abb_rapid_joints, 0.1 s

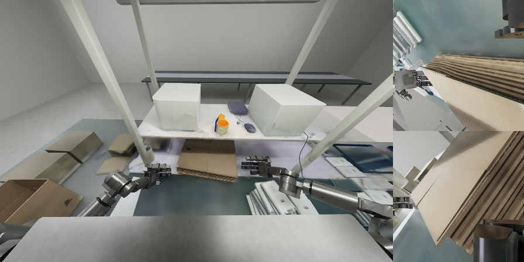R joints -85 52 -144 88 -8 -41 -21, 508 -370 147, 31 95 -3, -8 5 100, 121, tips -60 -30 152, -100 -165 147, -77 -188 143, -6 -90 64. L joints -94 -68 -62 105 -1 -65 57, 436 187 171, 24 -97 6, 21 -1 -98, 128, tips -62 47 147, -94 191 126, -73 218 120, -11 105 32. Torso joints 45. Base. Camera 56 1 860, 76 0 -65, -1 -100 0
T_ROB_R: MoveAbsJ [-84.6,51.6,-143.8,87.7,-7.9,-40.7,-21.1], vmax, fine, tool0;
T_ROB_R: g_MoveTo 120.5;
T_ROB_R: Set_thumb [-59.8,-29.7,151.5];
T_ROB_R: Set_index [-99.8,-165.2,146.7];
T_ROB_R: Set_middle [-77.4,-188.4,142.5];
T_ROB_R: Set_ring [-5.5,-90.1,64.4];
T_ROB_L: MoveAbsJ [-93.8,-68.3,-61.6,104.7,-1.0,-64.7,57.0], vmax, fine, tool0;
T_ROB_L: g_MoveTo 128.2;
T_ROB_L: Set_thumb [-61.8,47.2,146.7];
T_ROB_L: Set_index [-94.2,190.9,126.2];
T_ROB_L: Set_middle [-73.1,217.9,119.7];
T_ROB_L: Set_ring [-11.2,104.9,32.1];
Set_torso [44.7];
Set_base [0.0,0.0,0.0];

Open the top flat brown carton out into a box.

T_ROB_R: g_MoveTo 124.0;
T_ROB_R: Set_thumb [-59.7,-30.5,151.4];
T_ROB_R: Set_index [-99.7,-165.1,146.7];
T_ROB_R: Set_middle [-77.3,-188.3,142.5];
T_ROB_R: Set_ring [-5.6,-90.0,63.8];
T_ROB_L: MoveAbsJ [-95.1,-69.6,-61.6,102.2,-0.9,-63.9,57.6], vmax, fine, tool0;
T_ROB_L: g_MoveTo 128.0;
T_ROB_L: Set_thumb [-61.7,47.0,146.7];
T_ROB_L: Set_ring [-11.1,104.9,32.3];
Set_base [0.2,0.1,0.0];
